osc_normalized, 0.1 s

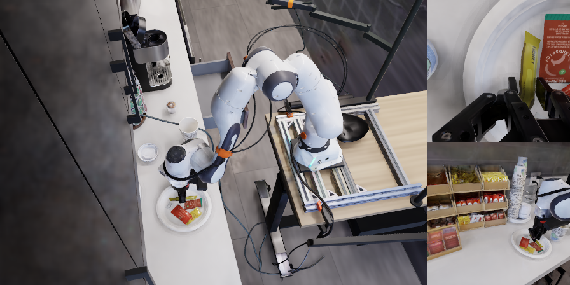R 580 120 19, 1 -1 -100, 2 100 -1, 29. Camera 563 839 1484, -9 -55 -83, -99 16 0

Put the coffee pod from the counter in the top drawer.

[0.000, 0.000, 0.000, 0.000, 0.000, 0.000, 0.35]
